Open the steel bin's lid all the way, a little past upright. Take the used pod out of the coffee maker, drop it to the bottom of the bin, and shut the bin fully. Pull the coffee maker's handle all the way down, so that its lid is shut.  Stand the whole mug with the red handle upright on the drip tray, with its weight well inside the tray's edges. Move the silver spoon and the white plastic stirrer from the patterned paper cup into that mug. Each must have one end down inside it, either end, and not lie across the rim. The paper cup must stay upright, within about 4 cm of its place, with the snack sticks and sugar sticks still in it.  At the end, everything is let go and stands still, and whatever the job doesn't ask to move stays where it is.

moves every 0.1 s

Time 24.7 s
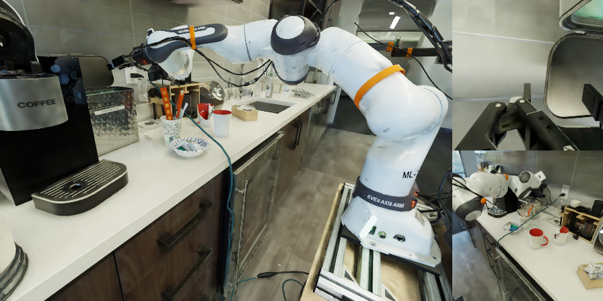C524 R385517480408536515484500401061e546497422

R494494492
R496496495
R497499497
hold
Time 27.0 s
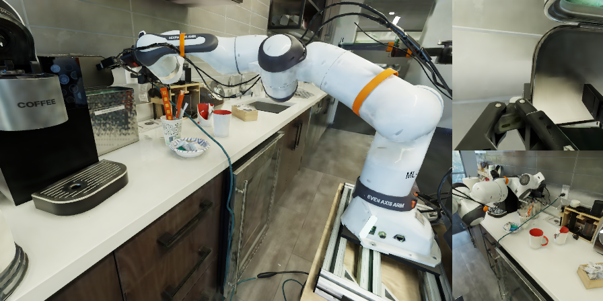C524 R377518476406531514485500401061e537509416

R500500495500500497500
R502500495499500496500
R504499493499500495500
R506498491499500494500
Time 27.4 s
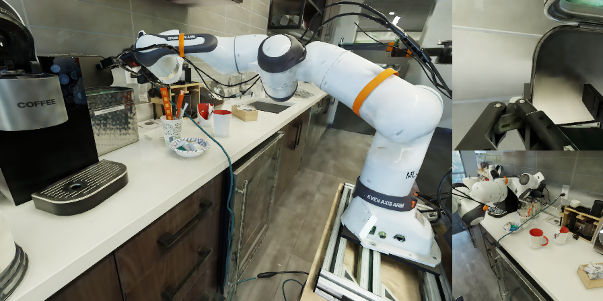C524 R376518476406532515484500401061e537509416

R508498489499499493500
R510497487498499493500
R513498486498499492500
R516499487498499491500
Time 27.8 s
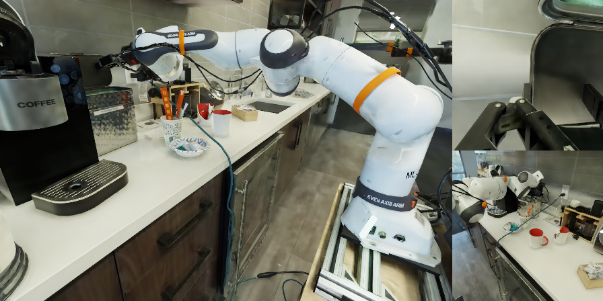C524 R377516474407534515484500401061e539505416

R521501487498499490500
R525502487497500488500
R532507488497501486500
R539511490497501484500
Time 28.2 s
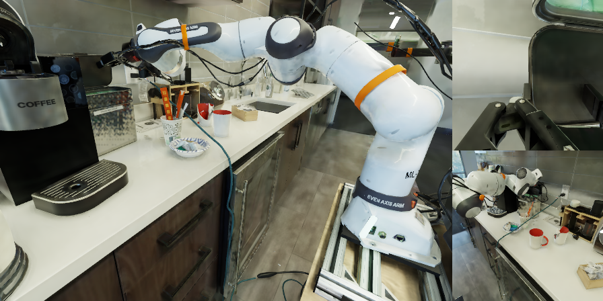C524 R380516472409540515484501401061e542497417

R546517492496503482500
R552523495495504481500
R556526493495506480500
R559527491495506480500
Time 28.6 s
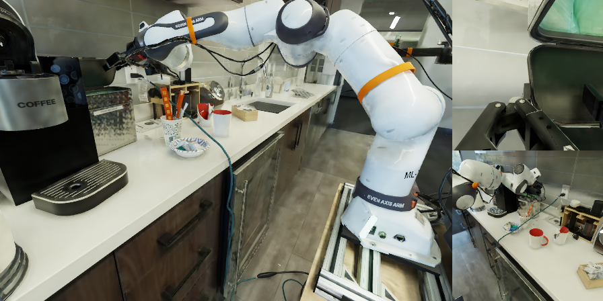C524 R388519470415550516482501402061e548486416

R560527488495506481500
R561526486495506482500
R561522486495506483500
R561518486496506485500
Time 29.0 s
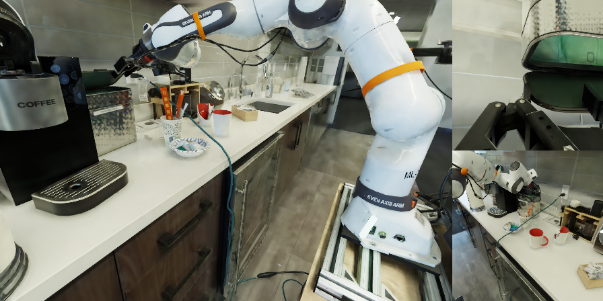C524 R398524465422560517479501402061e554475412

R555513489496505487500
R549509492497504489500
R540508496497504491500
R532508499497504493500
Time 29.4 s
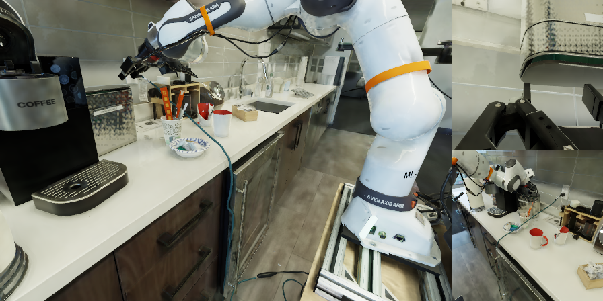C524 R405525463426565518477501403061e558469409

R527508500497503494500
R523508501497503495500
R521508502497503495500
R520507502497503495500
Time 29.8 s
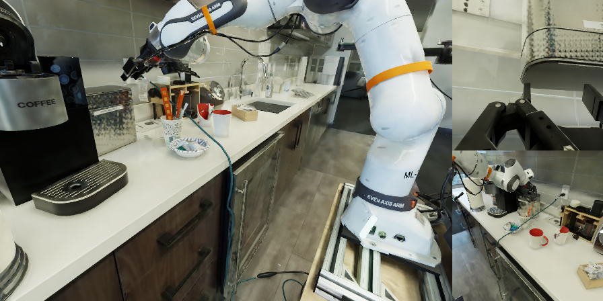C524 R407526463427566519476501403061e559467409

R518505501498502496500
R513502500498501497500
R508501498
R503501498
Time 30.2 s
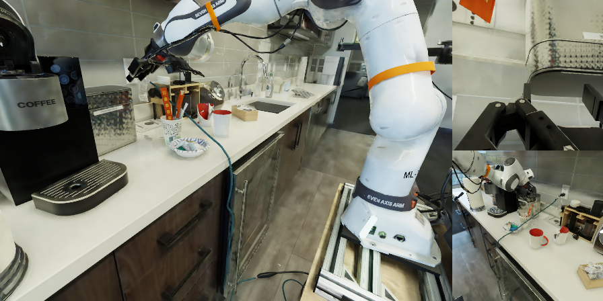C524 R412526463430569519474500403061e562465407

R499501499
R497502500
R496501501
R496500501
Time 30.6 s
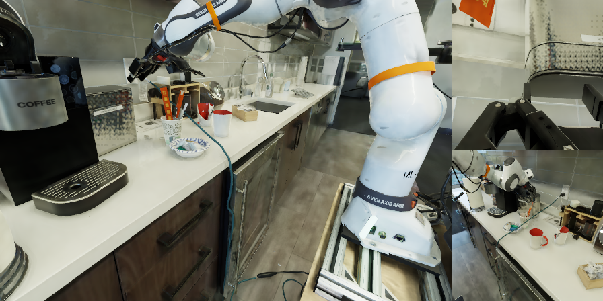C524 R412527463430569519474500403061e562464407

R496500501
R496500501
R496500501
R496500501
R496500501
R496500501
R496499501
R496499500
R497499500
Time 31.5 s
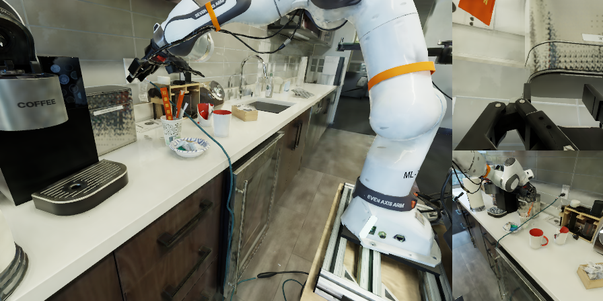C524 R412527463430569518475500403061e562465407

hold
hold
hold
hold
hold
